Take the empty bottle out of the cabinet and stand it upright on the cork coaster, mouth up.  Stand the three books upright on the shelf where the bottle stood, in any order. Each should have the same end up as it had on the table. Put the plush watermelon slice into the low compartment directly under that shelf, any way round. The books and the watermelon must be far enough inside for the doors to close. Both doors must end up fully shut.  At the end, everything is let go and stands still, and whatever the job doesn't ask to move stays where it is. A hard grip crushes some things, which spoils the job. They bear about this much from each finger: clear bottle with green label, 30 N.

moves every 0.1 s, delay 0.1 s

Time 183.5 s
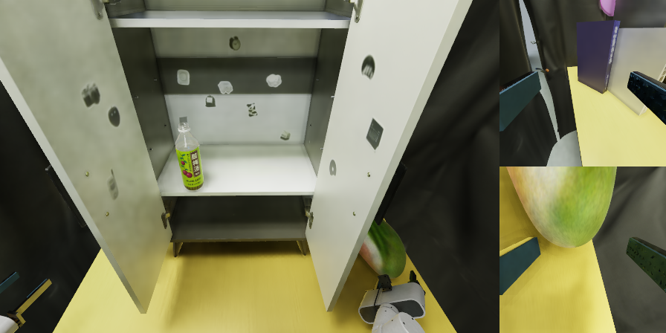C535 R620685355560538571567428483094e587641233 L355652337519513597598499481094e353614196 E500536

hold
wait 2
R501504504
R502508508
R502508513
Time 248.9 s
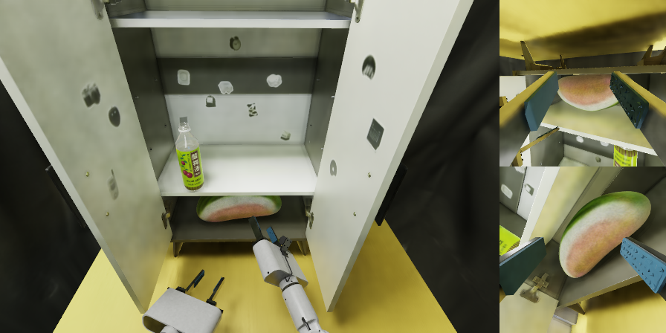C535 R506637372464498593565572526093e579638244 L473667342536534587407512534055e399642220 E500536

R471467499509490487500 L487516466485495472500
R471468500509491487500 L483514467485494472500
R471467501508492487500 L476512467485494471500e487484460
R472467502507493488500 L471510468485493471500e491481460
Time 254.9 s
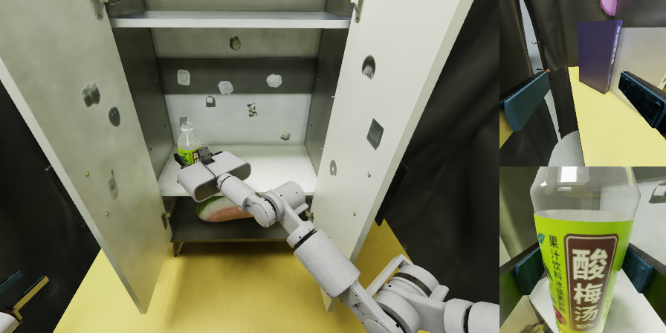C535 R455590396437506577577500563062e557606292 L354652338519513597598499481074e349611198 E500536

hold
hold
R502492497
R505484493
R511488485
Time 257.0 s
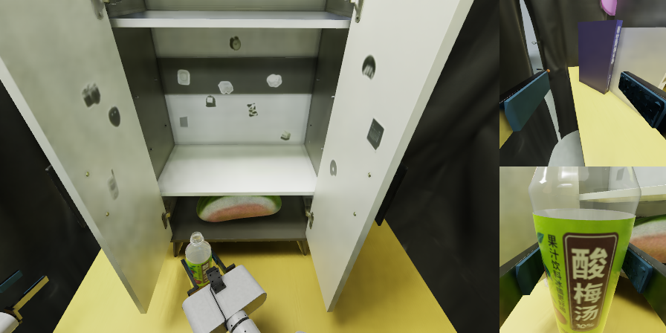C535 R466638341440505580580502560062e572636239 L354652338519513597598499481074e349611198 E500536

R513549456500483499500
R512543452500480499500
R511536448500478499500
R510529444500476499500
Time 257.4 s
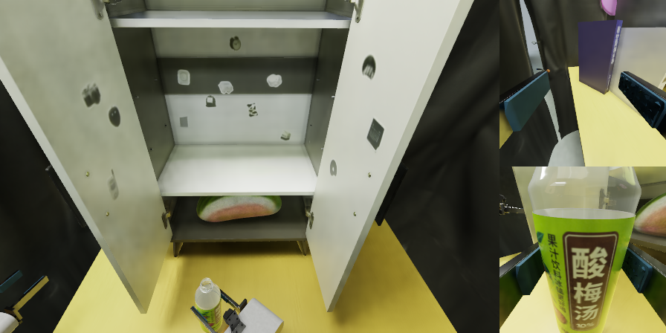C535 R472659319419505558558500582062e592640235 L354652338519513597598499481074e349611198 E500536

R509522443500475500500
R507513455501479500500
R505507467500484500500e527497523
R502503483500492499500e516497517
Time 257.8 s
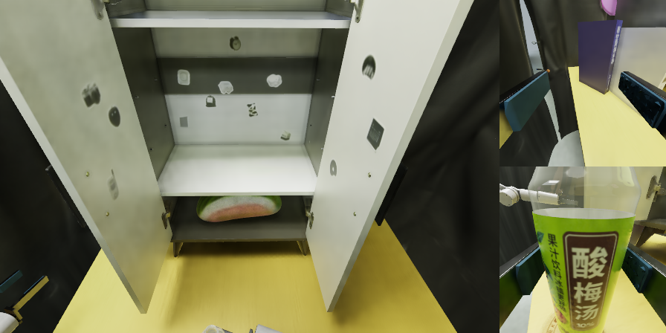C535 R475665301406505532532500595062e606640240 L354652338519513597598499481074e349611198 E500536

R501501497
hold
hold
hold
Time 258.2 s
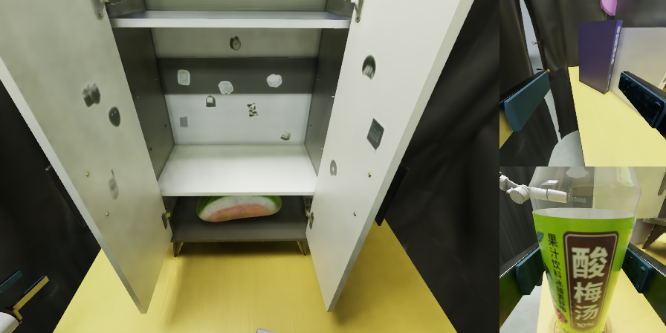C535 R475666299404506529529499596062e609640244 L354652338519513597598499481074e349611198 E500536

R499506499
R499511499
R499510499
R499509500
R499507500
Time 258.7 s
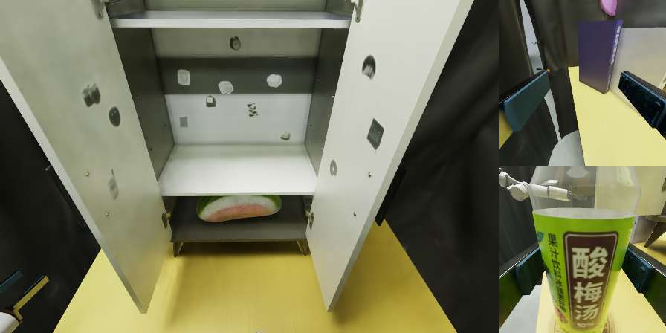C535 R475669298404506528528499596062e607640242 L354652338519513597598499481074e349611198 E500536

R500506500
R500504500
R500503501
R500501500500500501533
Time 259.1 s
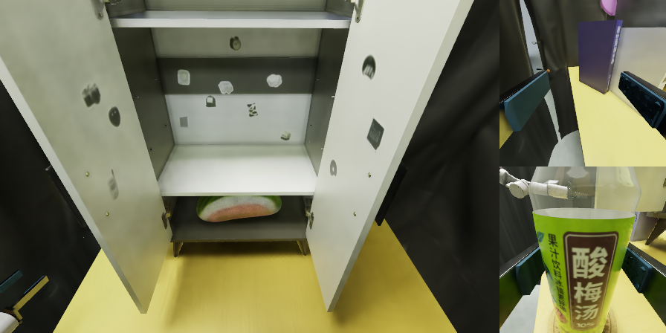C535 R475671298404506528528499596062e605640241 L354652338519513597598499481074e349611198 E500536

R500500500500500500533
R500500500500500500523
R500501500500500500509
hold
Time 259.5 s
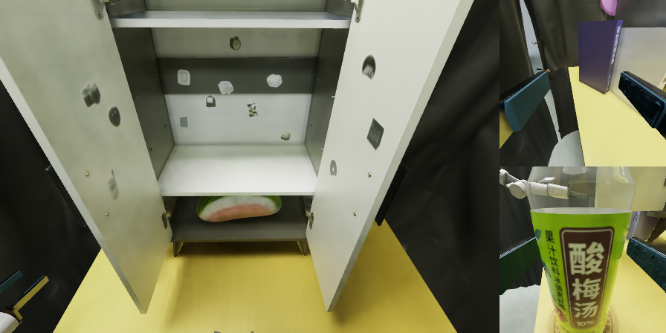C535 R475672298404505528528499596094e605641240 L354652338519513597598499481074e349611198 E500536

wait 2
R506498498
R511496496
R524496493
R534496490
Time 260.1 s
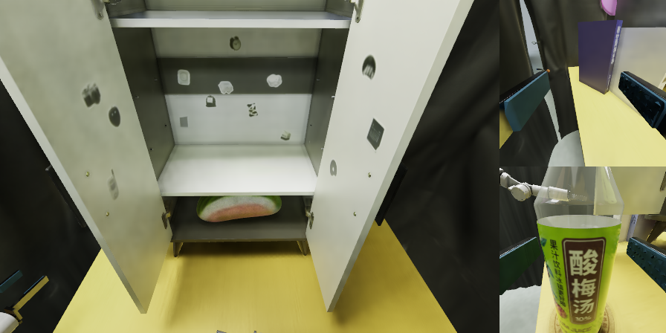C535 R479669297404504528528499596094e610640239 L354652338519513597598499481074e349611198 E500536

R536497489
R535496489
R520498493
R505500498
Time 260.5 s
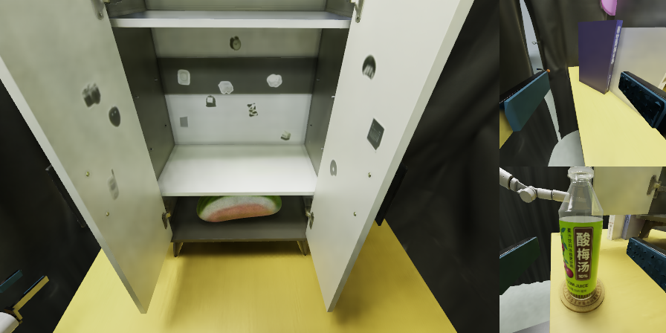C535 R493669293404506528528499596094e621638235 L354652338519513597598499481074e349611198 E500536

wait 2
B497496501
B493493501
B490489500
B487487500
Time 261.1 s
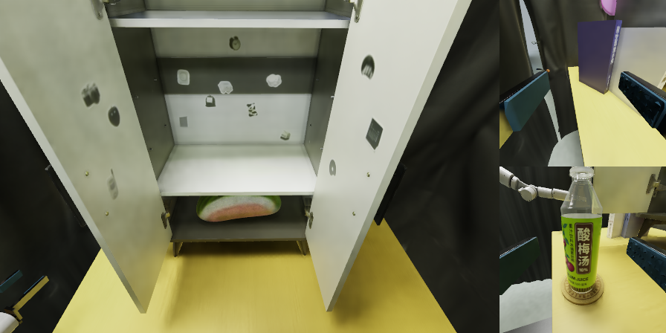C535 R494669292404506528528499596094e623637234 L355652338519513597598499481074e349611198 E500536

B487486500
B487486500
B487486500
B487486500
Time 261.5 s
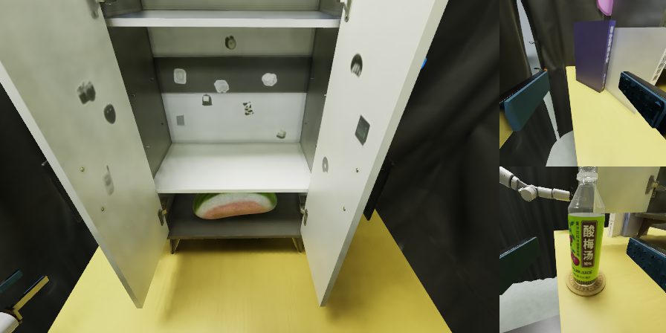C536 R493672290404506528528499596094e623640232 L354655336519513597598499481074e349614196 E500536

B487486500
B487486500
B487486500
B487486500
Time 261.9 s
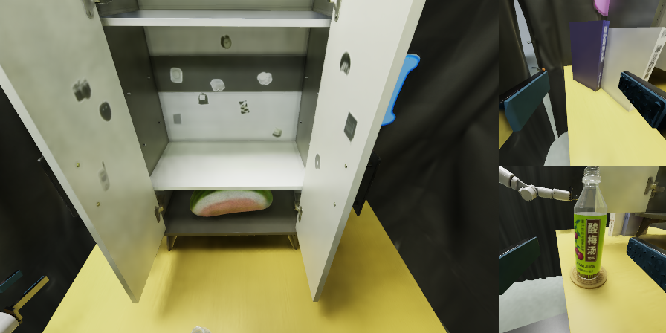C535 R493668293404506528528499596094e622637235 L353651338519513597598499481074e348611198 E500536

B486486500
B486487500
B486487500
B487486500
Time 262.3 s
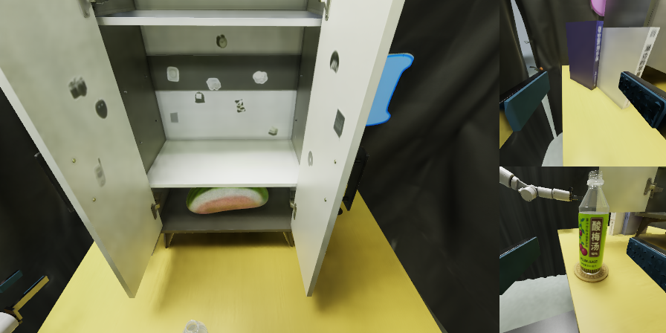C536 R493669292404506528528499596094e622638234 L354652337518513597598499482074e349612197 E500536

B487486500
B487486500
B487486500
B487486500
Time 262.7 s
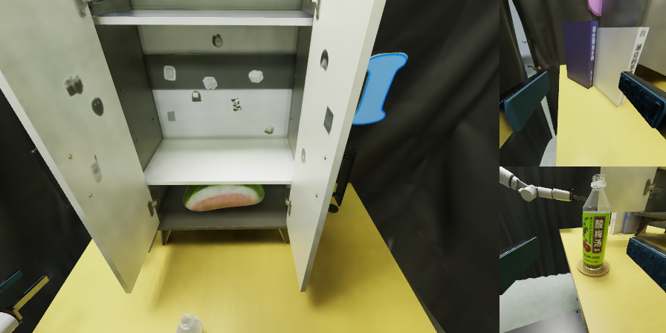C535 R495669290404506528528499596094e624637231 L356652335519513597598499481074e351611195 E500536

B487486500
B487486500
B487486500
B487486500
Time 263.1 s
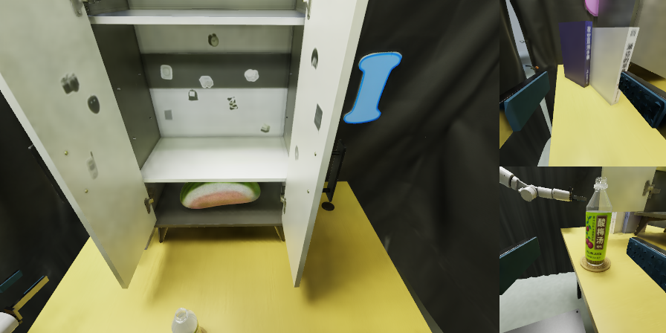C536 R495671292404506528528499596094e624640234 L356654337518513597598499482074e351614197 E500536

B490490500
B493494500
hold
hold
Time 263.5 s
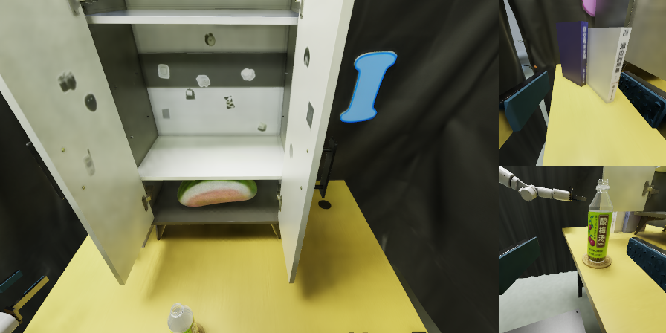C535 R492669294404506528528499596094e622637237 L353652340518513597598499481074e348612200 E500536

hold
R500493500e499493500 L500493500e499492501
R500486500e499486500 L500487500e499485501
R500482500e500482500 L500482500e499482500
R499482500e500483500 L500482500e500482500
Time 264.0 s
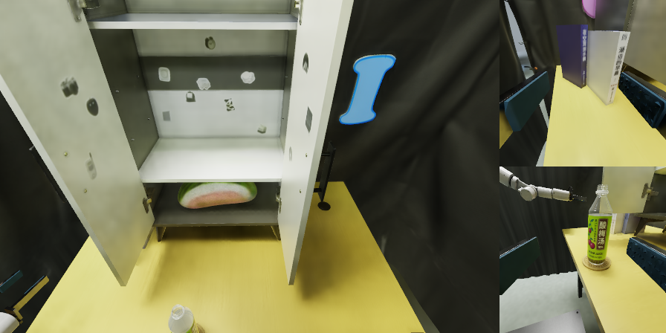C536 R498673291404506528528499596094e627641233 L359656336518514597598499482074e354615196 E500536

R500483500e500483500 L500482500e500483500
R500483500e500482500 L500482500e500482500
R500482500e500482500 L500482500e500482500
R500482500e500482500 L500482500e500482500
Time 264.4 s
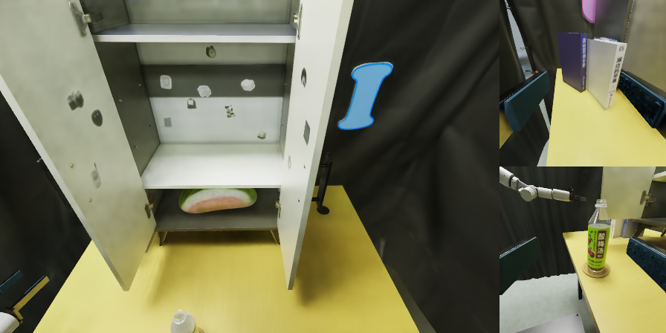C535 R494664293404506528528499596094e623633235 L355647338518513597598499482074e350607198 E500536

R500482500e500482500 L500483500e500482500
R500482500e500482500 L500482500e500482500
R500482500e500482500 L500482500e500482500
R500482500e500482500 L500482500e500482500
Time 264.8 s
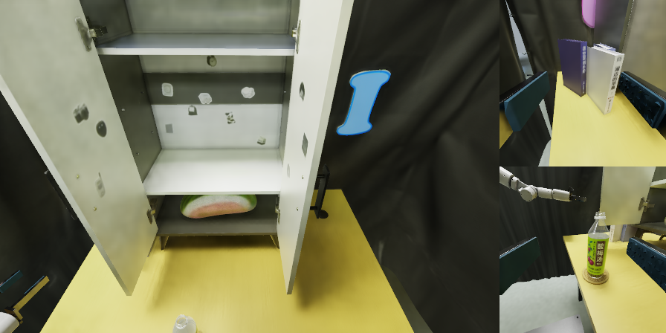C536 R493671291404506528528499596094e622640232 L354654337519513597598499481074e348614197 E500536

R500482500e500482500 L500482500e500482500
R500483500e500482500 L500482500e500482500
R500483500e500482500 L500482500e500482500
R500482500e500482500 L500482500e500483500
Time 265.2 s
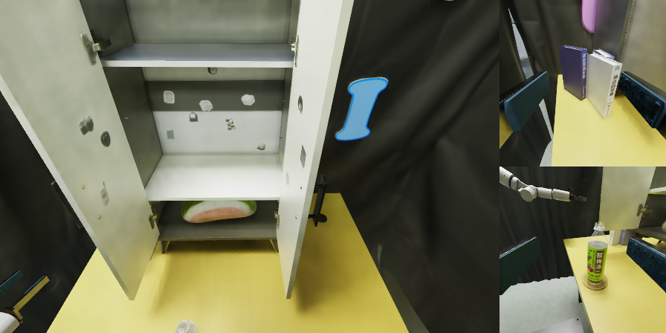C536 R490670295404506528528499596094e619639236 L352653341519513597598499481074e346613201 E500536

R500482499e500482500 L500482500e500483500
R500482499e500482500 L499482500e500482500
R500485500e500485500 L500486500e500485500
R500492500e499493500 L500493500e500493500
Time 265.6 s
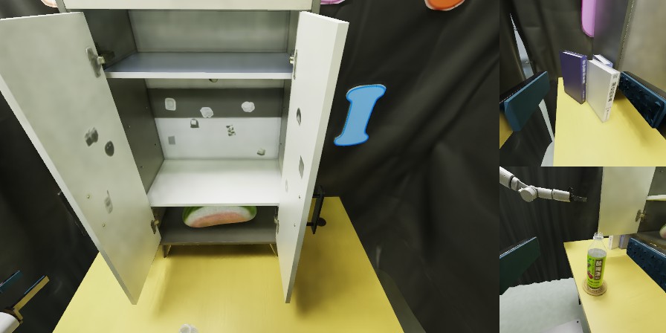C536 R492671292404505527527500596094e622640234 L354654337518513597598499482074e349614197 E500536

Re499496500 Le501497501
Re498497501 Le501498501
Re498497501 Le501498501
Re498497501 Le501498501
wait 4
L508502509498501500519
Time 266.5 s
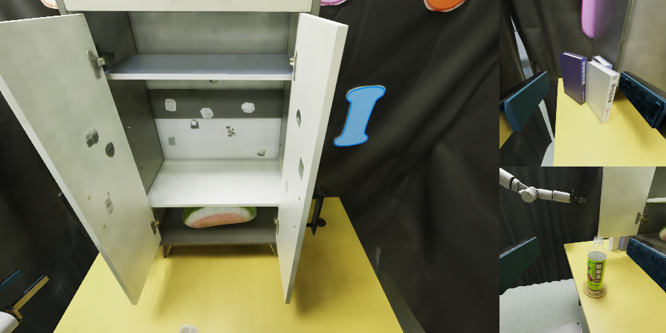C535 R490669293404505529529500596094e619639233 L352653340520513597598499480074e345614202 E500536

L515505519497502501519
L525507532496502501510
L533510541494502501500
L537510546493502502500
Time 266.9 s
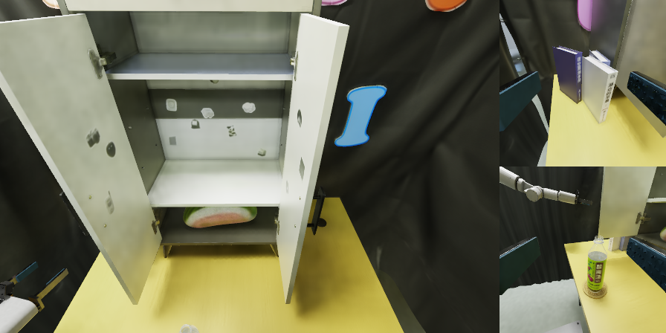C535 R490669293404505529529500596094e619639233 L362658352522522595597498478094e345618211 E500536

L538509547493503502500
L538508546493502502500
L536508545493501502500
L528506535495501501500
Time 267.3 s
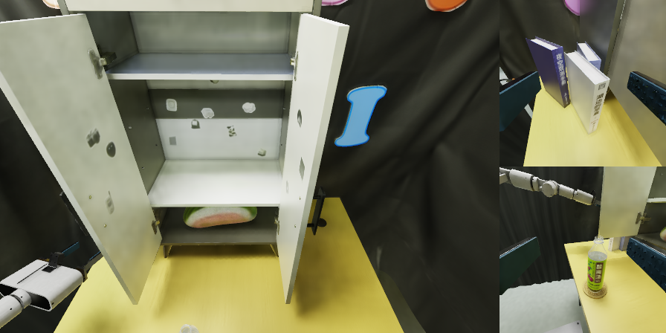C535 R490669293404505529529500596094e619639233 L377661369524531592597498475094e349626226 E500535

L521503526497501501500
L511501513
L503498504e497497505
Le495496501
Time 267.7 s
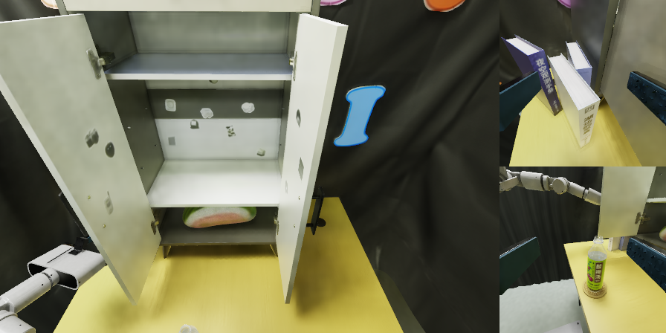C535 R490669293404505529529500596094e619639233 L384662379525535590597498474094e352630238 E500535

hold
hold
hold
hold
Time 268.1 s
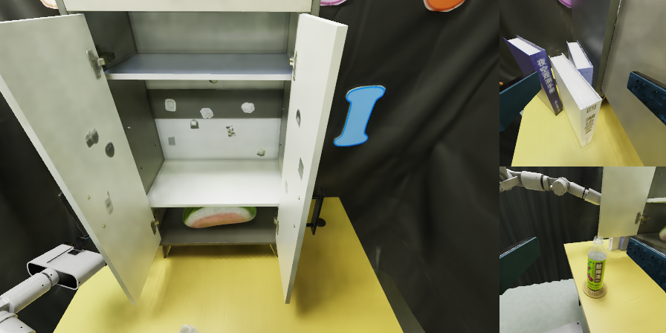C535 R490669293404505529529500596094e619639233 L384662379525535590596499474094e352630238 E500535

hold
L501507509
L503515518500499501500
L504526519
L504537517
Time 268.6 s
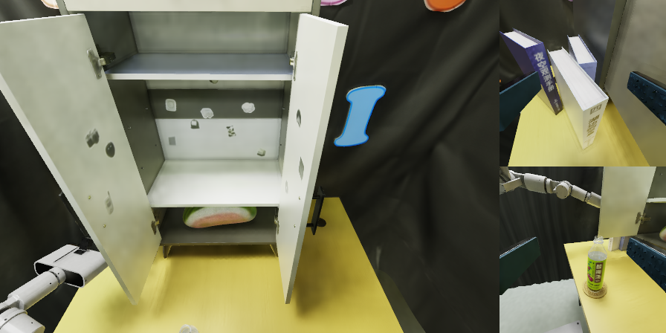C535 R490669293404505529529500596094e619639233 L384669382524536590597499475094e355631242 E500535

L503539511
L503535506
L502528503
L501520502
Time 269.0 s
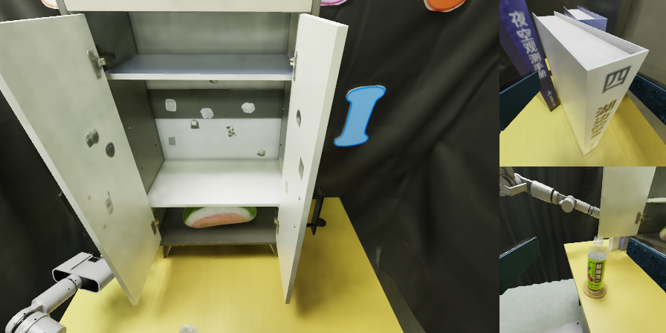C535 R490669293404505529529499596094e619639233 L385686386524536590597500475094e361635248 E500535

L494510500500499500463
L488501498500499500463
L485499498500500500467
L484499499500500500480
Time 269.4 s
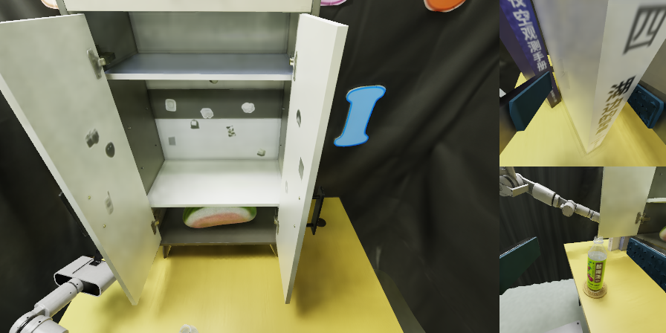C535 R490669293404505529529499596094e619639233 L382688387524535591597500475058e361634250 E500535

L484500500500500500486
L484500501500500500491
L483500502500500501488
L483499503500500500490
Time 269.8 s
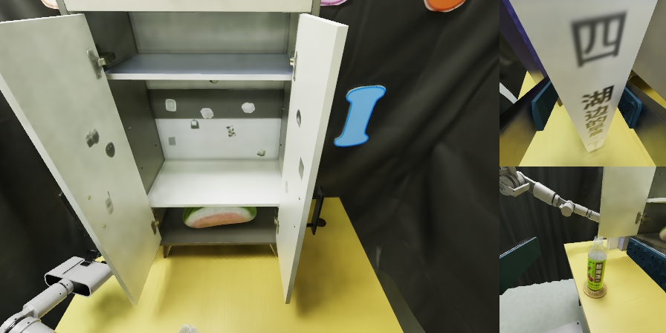C535 R490669293404505529529499596094e619639233 L376689386523535591597499475047e357632250 E500535

L490498502500500500460
L497499501500500501460
L500500500500501500467
L501500500500501500468
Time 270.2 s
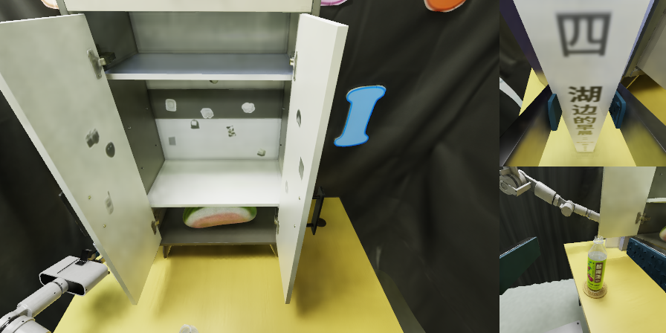C535 R490669293404505529529499596094e619639233 L373689387523535590597499475032e354630252 E500535

L500499500500500500468
hold
hold
hold
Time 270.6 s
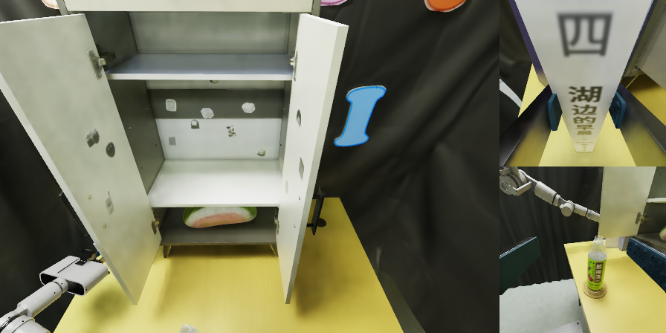C535 R490669293404505529529499596094e619639233 L373689387524536590597499475032e354630252 E500535

hold
hold
hold
hold
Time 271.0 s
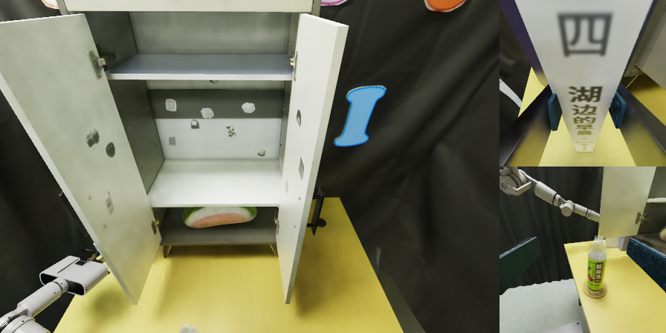C535 R490669293404505529529499596094e619639233 L373689387524536590597499475032e354630252 E500535

hold
hold
hold
hold
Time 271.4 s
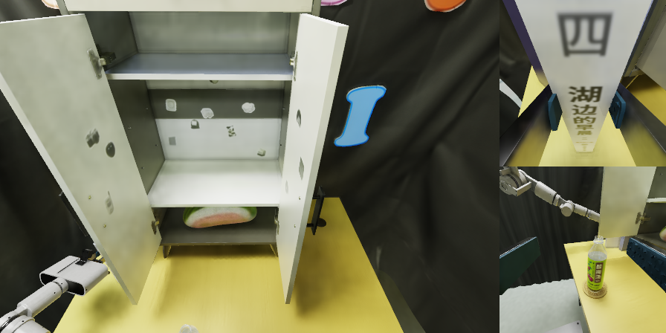C535 R490669293404505529529499596094e619639233 L373689387524536590597499475032e354630252 E500535

hold
hold
hold
hold
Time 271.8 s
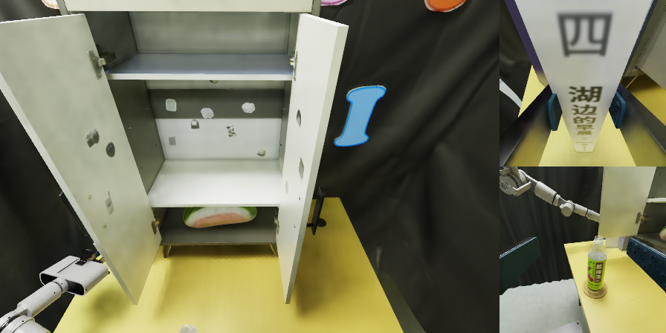C535 R490669293404505529529499596094e619639233 L373689387524536590597499475032e354630252 E500535

hold
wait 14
L499493498
L499486495
L495488481
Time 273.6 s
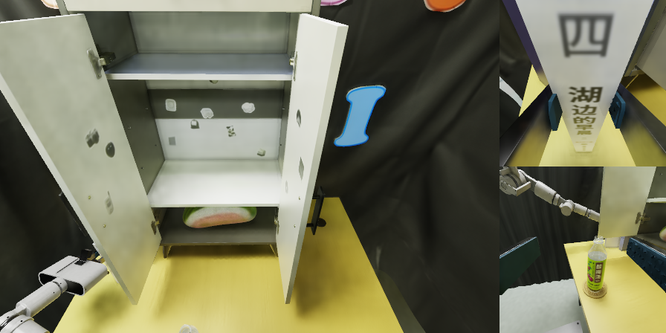C535 R490669293404505529529499596094e619639233 L372688385523537590597499475032e352629248 E500535

L492492468502501500490
L492498452502503500490
L495501440502504500490
L501499434501505500490
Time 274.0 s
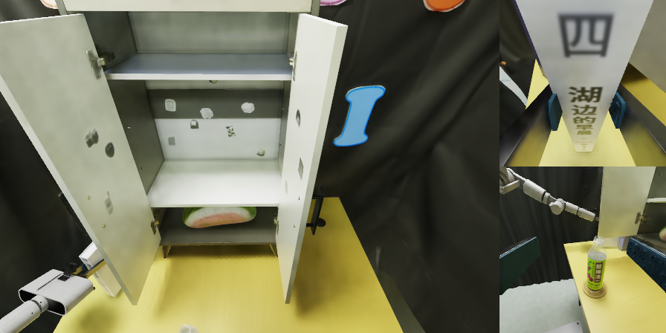C535 R490669293404505529529499596094e619639233 L369686366526535590596499472032e348626232 E500535

L506492433501506499490
L511492434500507500490
L514492434500508500490
L517496433499508500490
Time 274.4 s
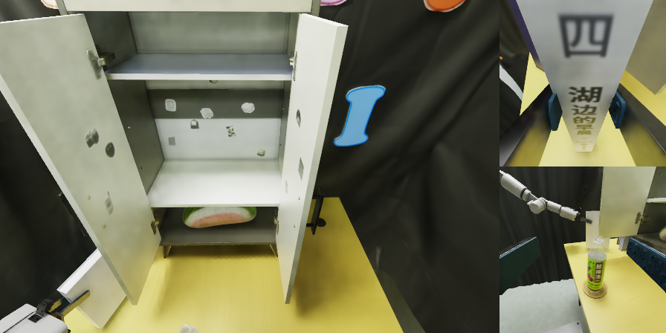C535 R490669293404505529529499596094e619639233 L372683342534534588593499464032e344619213 E500535

L518499433498508501490
L521499438498509501490
L524501441498509501490
L531501456499508500490e508489476
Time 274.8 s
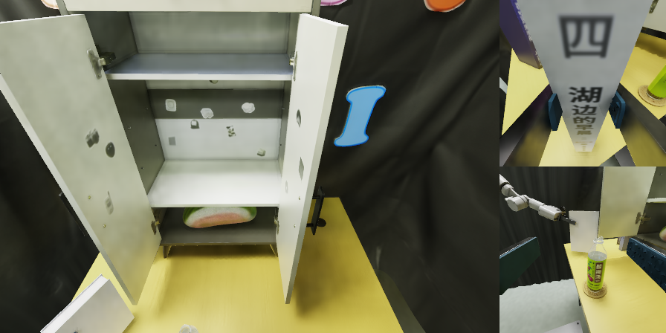C535 R490669293404505529529499596094e619639233 L381683315544536582588499453032e342608198 E500535

L536500471500507499490e511498483
L546498493502506499490
L555497508502506499490
L558494525503505498490
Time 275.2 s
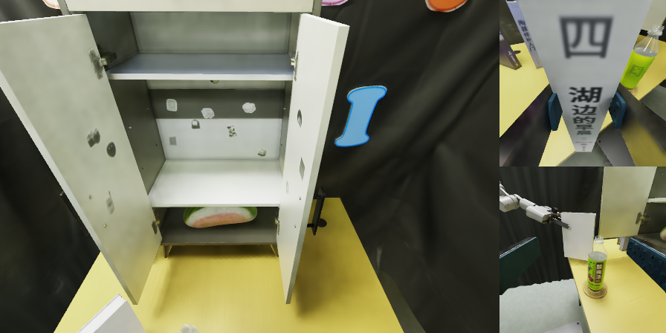C535 R490669293404505529529499596094e619639233 L401683306554536576582499443032e347611195 E500535

L558495534504504497490
L556491540504504498490
L554490541503504498490
L552486542502503499490
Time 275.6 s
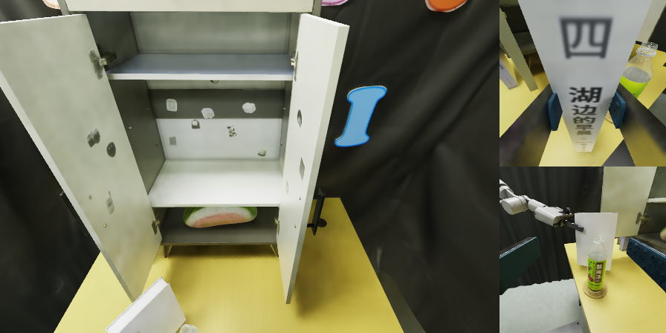C535 R490669293404505529529499596094e619639233 L425681322559531574579499438032e354624206 E500535

L551484541501503500490
L550482542500503500490
L549479545499502501490
L546476544499502502490
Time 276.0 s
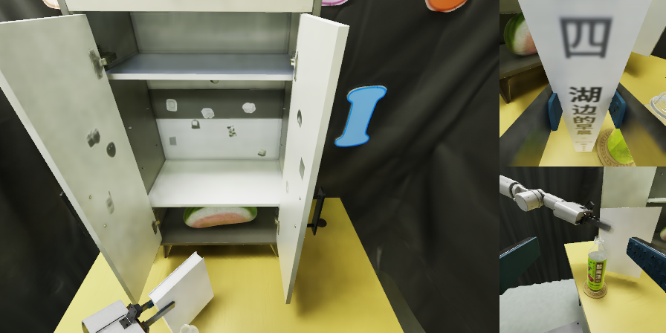C535 R490669293404505529529499596094e619639233 L446676340561533572576500435032e361634225 E500535

L546473545498502502490
L545469545498501502490
L544466545498501503490e517498574
L541461541497501504490e515489578
